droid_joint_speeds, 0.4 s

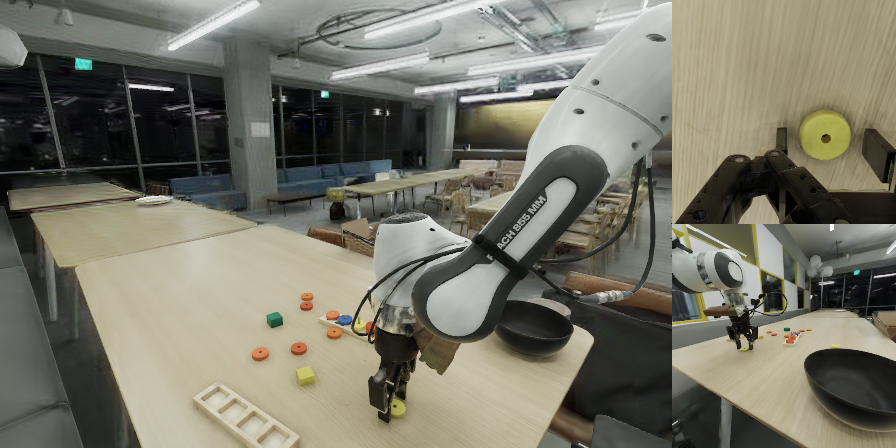R joints 7 7 11 -140 -4 148 12, 469 154 12, 0 0 -100, -15 99 0, 56. Camera 198 565 471, 68 -69 -25, -71 -70 -1

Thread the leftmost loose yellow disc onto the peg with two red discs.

[0.00, 0.01, 0.00, 0.01, 0.00, 0.00, 0.00, 0.38]
